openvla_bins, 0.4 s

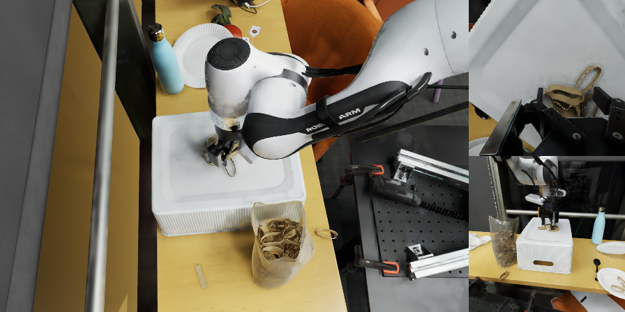R -2 -11 906, 2 45 89, -63 70 -34, 77. Camera 985, -1 -44 -90

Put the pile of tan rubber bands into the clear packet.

130 128 126 128 127 128 104
